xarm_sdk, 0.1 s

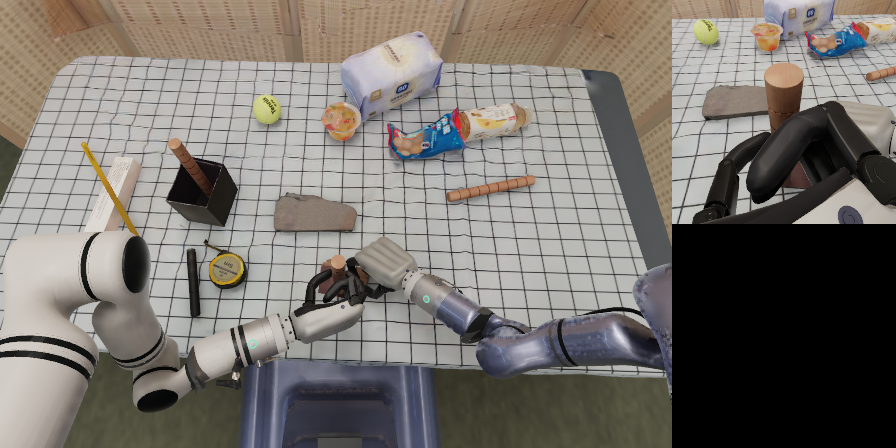R 294 -36 7, -33 51 -80, 83 56 2, 11, tips -5 95 111, -20 108 139, -22 77 84, -37 81 73, -51 82 59. L 288 6 125, 82 -12 -56, -13 -99 2, 22, tips -4 93 120, 16 115 145, 16 79 82, 31 83 70, 47 86 60. Camera 142 7 739, 36 1 -93, 1 -100 -1
right.set_servo_cartesian([294.3, -36.3, 6.8, 178.8, -37.3, 124.8])
right.set_gripper_position(89)
right.move_thumb(-5.5, 95.4, 111.3)
right.move_index(-19.9, 107.5, 139.4)
right.move_middle(-21.6, 76.9, 84.5)
right.move_ring(-37.2, 81.5, 73.1)
right.move_little(-51.0, 81.7, 58.8)
left.set_servo_cartesian([288.2, 6.0, 125.3, 177.7, -55.6, -5.5])
left.set_gripper_position(181)
left.move_thumb(-4.0, 92.6, 120.0)
left.move_index(16.2, 114.5, 144.6)
left.move_middle(16.0, 79.3, 81.7)
left.move_ring(31.4, 83.4, 70.3)
left.move_little(47.1, 86.4, 59.8)

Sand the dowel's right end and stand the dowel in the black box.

right.set_servo_cartesian([292.1, -37.1, 4.5, 179.4, -37.2, 124.6])
right.set_gripper_position(88)
left.set_servo_cartesian([306.0, 26.1, 126.2, 179.0, -57.0, -6.1])
left.set_gripper_position(0)
left.move_thumb(-3.9, 92.1, 120.9)
left.move_index(16.2, 115.0, 144.8)
